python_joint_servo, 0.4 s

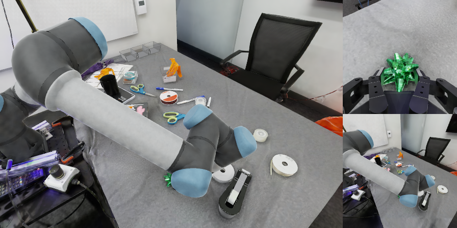R joints -235 -33 60 -79 -101 167, 437 -465 21, -51 39 -77, 61 79 -1, 49. Camera 271 -718 617, 39 62 -68, 82 -57 -5
arm.servo_j([-4.094, -0.569, 1.048, -1.373, -1.759, 2.917])
arm.gripper.move(0.049)

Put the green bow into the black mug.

arm.servo_j([-4.086, -0.552, 0.951, -1.294, -1.753, 2.923])
arm.gripper.move(0.009)
